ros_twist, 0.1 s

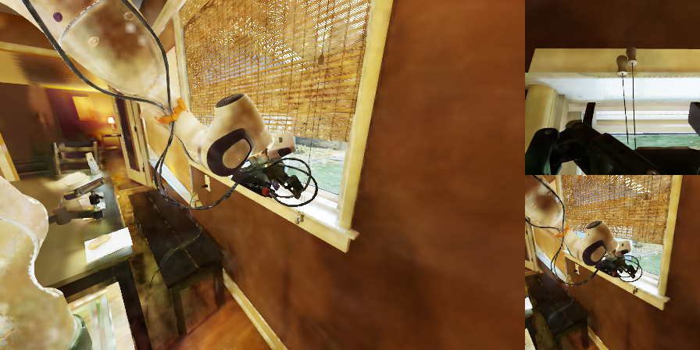R 575 -54 102, 61 -4 -79, 7 100 0, 88. Camera 130 -384 340, 67 68 -31, 71 -70 1

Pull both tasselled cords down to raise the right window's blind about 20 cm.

twist: {linear: {x: 0.000, y: 0.000, z: 0.000}, angular: {x: 0.00, y: 0.00, z: 0.00}}
gripper: {position: 0.089}
